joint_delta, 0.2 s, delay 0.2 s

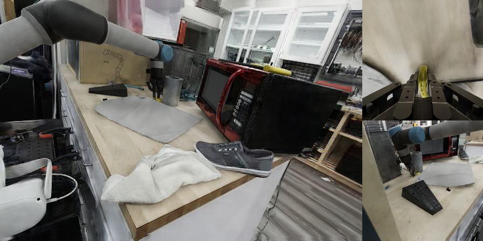R joints -164 -34 41 -93 -104 -61, 774 297 24, 0 -25 -97, 98 -21 5, 14. Camera 240 -592 301, 61 70 -37, 79 -58 18

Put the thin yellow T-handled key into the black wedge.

R516456521518503496486
